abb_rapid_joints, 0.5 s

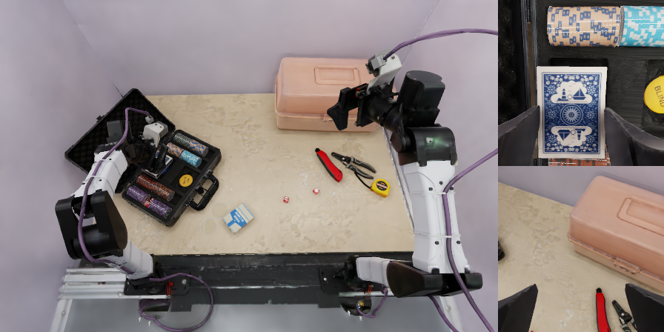R joints 0 77 98 -44 -23 -9, 374 -240 394, 85 39 -37, 42 -91 0, 90. L joints 12 96 68 -32 21 37, 389 340 93, 52 -27 -81, -51 -86 -4, 63. Camera -83 7 925, 47 0 -88, -1 -100 -1
T_ROB_R: MoveAbsJ [0.2,77.4,98.5,-43.5,-22.5,-9.2], vmax, fine, tool0;
T_ROB_R: g_MoveTo 90.2;
T_ROB_L: MoveAbsJ [11.6,95.6,68.1,-32.0,21.0,36.7], vmax, fine, tool0;
T_ROB_L: g_MoveTo 63.5;

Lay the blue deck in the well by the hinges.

T_ROB_L: MoveAbsJ [11.3,97.0,67.3,-31.5,21.7,36.6], vmax, fine, tool0;
T_ROB_L: g_MoveTo 22.5;
